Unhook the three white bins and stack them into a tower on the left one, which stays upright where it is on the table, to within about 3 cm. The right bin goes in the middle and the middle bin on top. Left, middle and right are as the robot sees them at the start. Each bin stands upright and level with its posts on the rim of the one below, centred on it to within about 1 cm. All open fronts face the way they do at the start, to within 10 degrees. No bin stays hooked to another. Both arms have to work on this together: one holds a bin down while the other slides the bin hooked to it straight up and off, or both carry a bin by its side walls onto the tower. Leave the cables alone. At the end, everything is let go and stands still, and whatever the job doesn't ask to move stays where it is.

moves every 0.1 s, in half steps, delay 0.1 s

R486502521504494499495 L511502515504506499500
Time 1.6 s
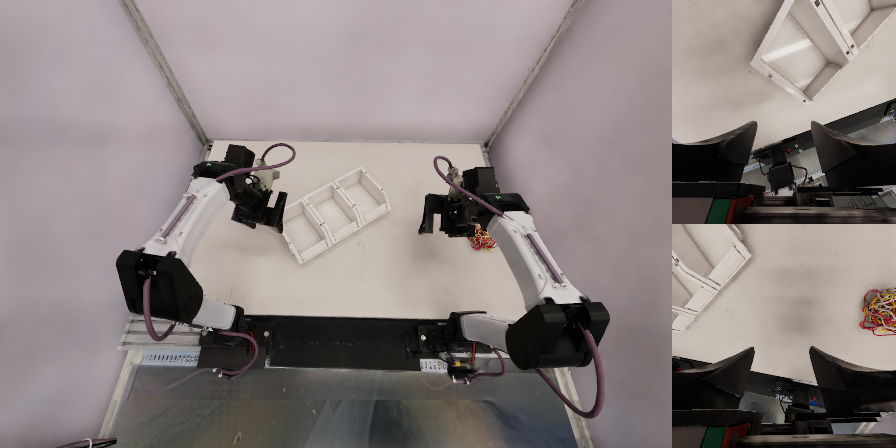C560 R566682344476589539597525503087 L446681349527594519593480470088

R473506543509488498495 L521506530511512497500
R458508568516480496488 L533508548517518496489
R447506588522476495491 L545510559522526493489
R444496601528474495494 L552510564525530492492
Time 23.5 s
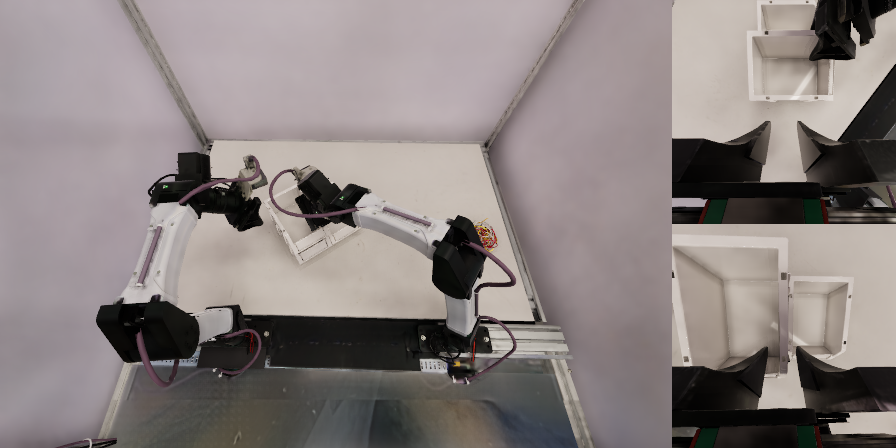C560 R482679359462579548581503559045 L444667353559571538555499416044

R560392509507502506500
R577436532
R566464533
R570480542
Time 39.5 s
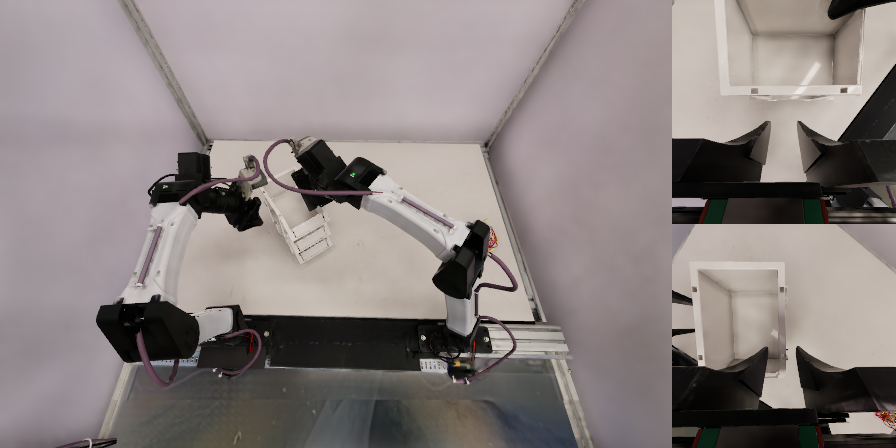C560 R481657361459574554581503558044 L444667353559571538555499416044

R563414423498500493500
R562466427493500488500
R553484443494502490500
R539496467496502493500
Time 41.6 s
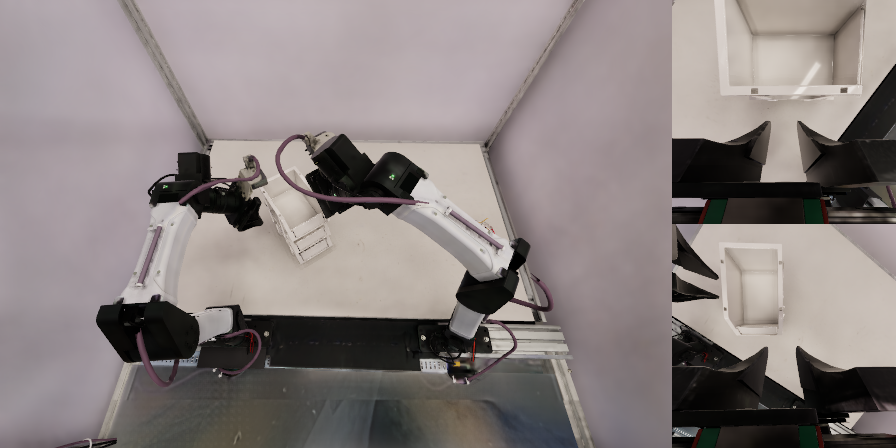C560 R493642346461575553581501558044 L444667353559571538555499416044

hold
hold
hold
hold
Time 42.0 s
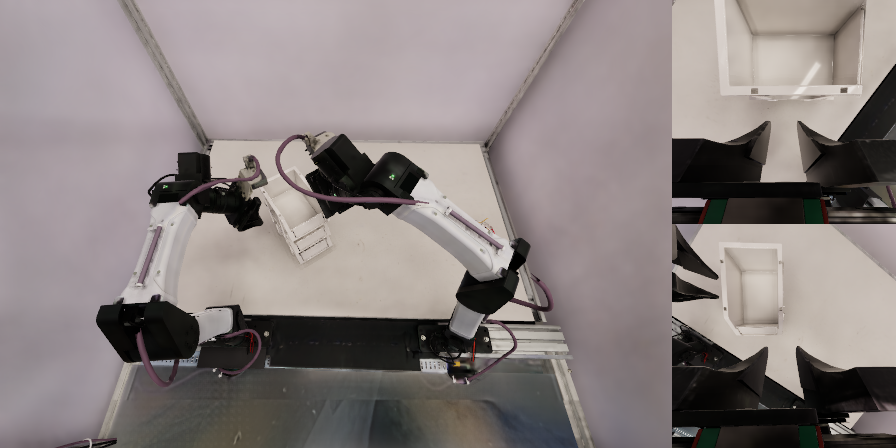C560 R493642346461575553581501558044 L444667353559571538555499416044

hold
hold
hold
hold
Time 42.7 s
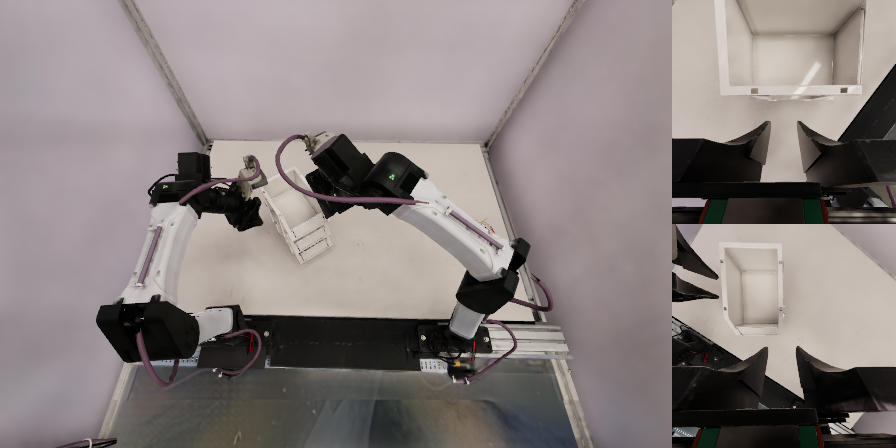C560 R493642346461575553581501558044 L444667353559571538555499416044

done
